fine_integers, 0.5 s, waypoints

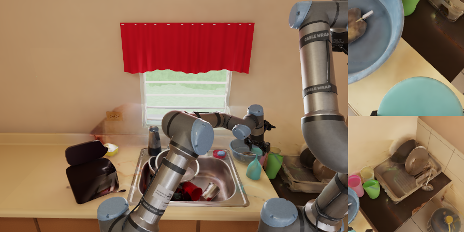R 289 -558 712, 43 -37 -82, -65 -76 0, 87. L 484 -390 165, 24 -24 -94, -70 -71 0, 76. Camera -640 66 875, 92 2 -40, 2 -100 0
28930,-55825,71217,26401,-9680,8268,8719,48424,-39014,16548,27461,-11318,4755,7648

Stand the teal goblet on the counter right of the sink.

28940,-55823,71197,26393,-9696,8249,8732,48454,-38921,16471,27469,-11325,4732,8760
